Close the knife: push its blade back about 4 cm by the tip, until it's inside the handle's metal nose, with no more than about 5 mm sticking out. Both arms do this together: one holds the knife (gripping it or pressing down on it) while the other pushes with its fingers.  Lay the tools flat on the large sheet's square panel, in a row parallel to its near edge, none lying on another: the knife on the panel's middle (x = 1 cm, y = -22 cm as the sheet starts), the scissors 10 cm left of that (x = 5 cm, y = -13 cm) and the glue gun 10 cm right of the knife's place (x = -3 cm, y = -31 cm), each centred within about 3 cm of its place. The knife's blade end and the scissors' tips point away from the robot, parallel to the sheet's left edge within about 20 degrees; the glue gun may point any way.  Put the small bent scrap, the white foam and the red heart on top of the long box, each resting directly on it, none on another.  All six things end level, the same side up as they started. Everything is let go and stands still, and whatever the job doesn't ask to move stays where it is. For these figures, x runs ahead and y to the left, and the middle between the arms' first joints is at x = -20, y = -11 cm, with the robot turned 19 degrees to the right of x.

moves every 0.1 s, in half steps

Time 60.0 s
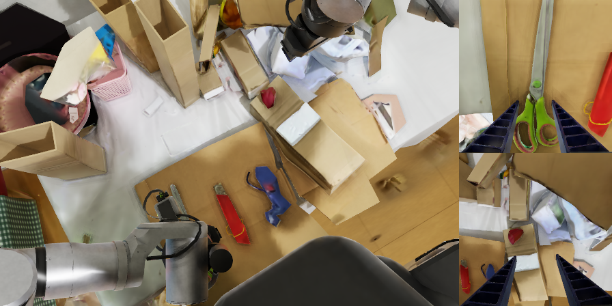C579 R540694338486598512583506556059e599608297 L485738244493599512587500549050e434632228

hold
hold
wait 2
L500490500
L500478500
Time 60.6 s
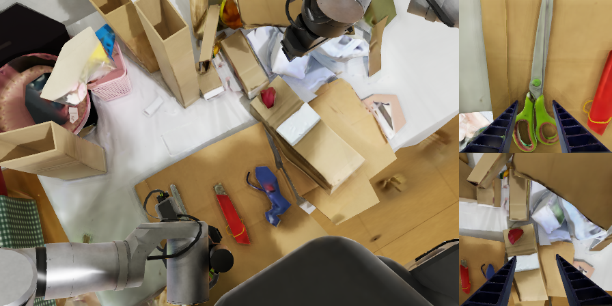C579 R540694338486598512583506556059e599608297 L485737244493599512587500549051e434632228

L499472502e485500486
L499472502e484504483
L504476497
L503476499
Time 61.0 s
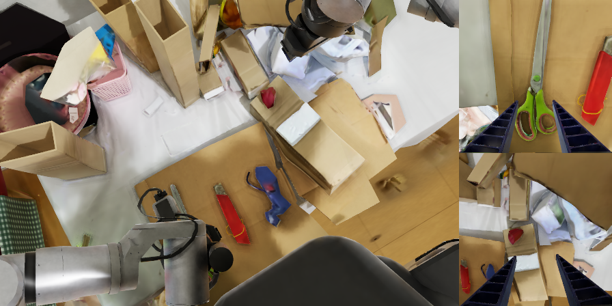C579 R540694338485598512583506556059e599608297 L485732244493599512587500549051e432631226

L502474501
L502472501
L500472500e491490491
L499472502e491492491
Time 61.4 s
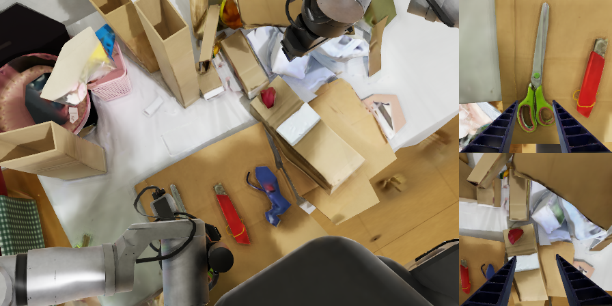C579 R540694338485598512583506556059e599608297 L485727244493599512587500549051e431628225

L503474499
L503474499
L499474502
L499474502
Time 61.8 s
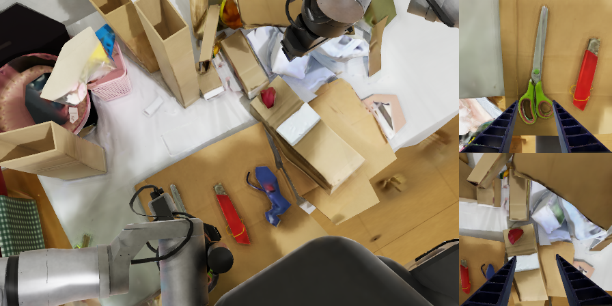C579 R540694338485598512583506556059e599608297 L485721244493599512587500549051e430625225

L500484500
L502494501
hold
hold
L501500503501502498500e497500496
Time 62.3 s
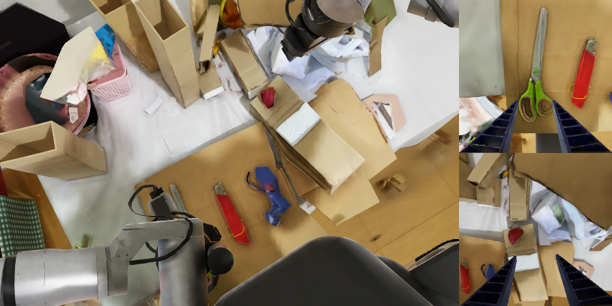C579 R540694338485598512583506556059e599608297 L485720244494599512587500549051e429625224

L504502511504500495500e493508492
L508506521508496493500e487518485
L509512527512494488500e482528478
L507514537516492485500e475536468
